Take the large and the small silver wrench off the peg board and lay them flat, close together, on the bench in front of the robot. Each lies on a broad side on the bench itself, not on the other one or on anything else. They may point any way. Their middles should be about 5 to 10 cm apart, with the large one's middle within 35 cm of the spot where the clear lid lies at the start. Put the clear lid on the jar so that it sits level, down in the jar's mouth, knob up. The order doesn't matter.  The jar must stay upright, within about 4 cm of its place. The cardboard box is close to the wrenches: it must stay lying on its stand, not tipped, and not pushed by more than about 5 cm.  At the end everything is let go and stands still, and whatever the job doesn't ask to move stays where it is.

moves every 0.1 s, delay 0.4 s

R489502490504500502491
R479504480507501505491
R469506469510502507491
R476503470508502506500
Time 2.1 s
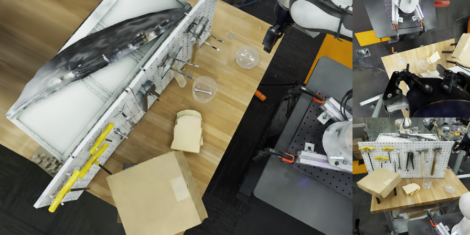C581 R572759347497594467436473428087e653662284

R477501465508502508491
R477499465509503509491
R473500463511504511492
R480499468508503509500
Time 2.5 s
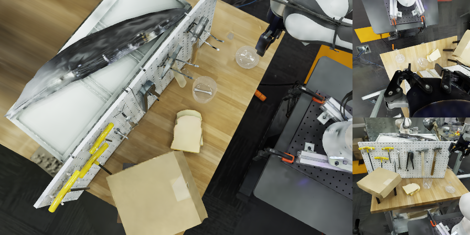C581 R566762344495596473437476426078e654662283

R479499466508503509492
R477500467508503509492
R471501465509504510492
R479500471507503508500
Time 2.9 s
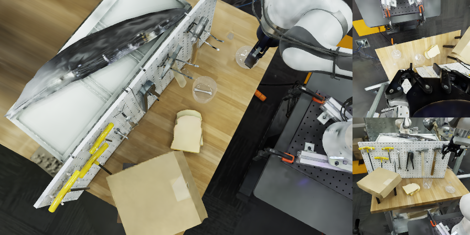C581 R557763337489598483438480424069e657662279

R479500470507503508493
R477500471508503509493
R472500468509503510494
R480500473507502507500
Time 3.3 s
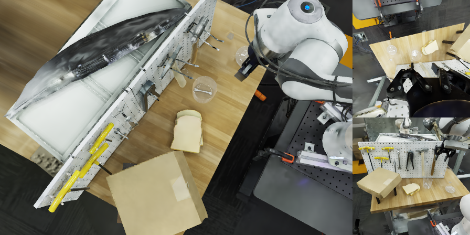C581 R549764328482598493438483423061e660662276

R479500474508502507494
R476501476509503507494
R470502475511503508494
R478503481508502505500
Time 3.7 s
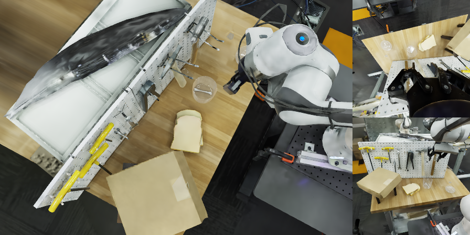C581 R540766320474597501438484423055e659663274

R475506483508502505500
R471506486509502506500
R465506484511503507500
R472505487508502505500
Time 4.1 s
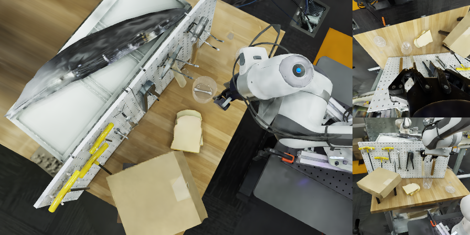C581 R532766311468594508438486423049e658663272

R469505486508502505493
R464502487508502505493
R457501484509503506493
R464501488506502505500
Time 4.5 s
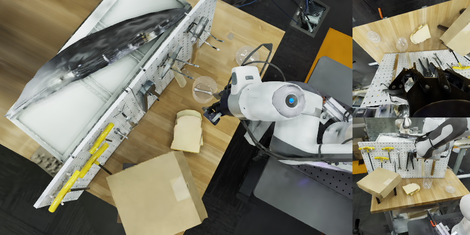C581 R524768304462591517438489422049e653662270

R462501487506502506500
R459501487506501506500
R454501483507502507500
R462501487504501505500
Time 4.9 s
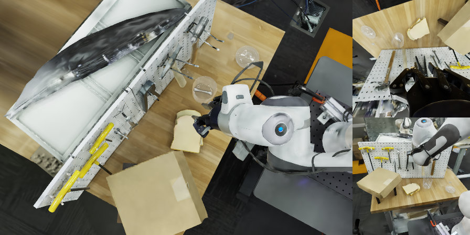C581 R516769298459587526438493422042e645662268

R460501486504502505500
R457500486505501505500
R454500483506502507500
R460499485503502506500
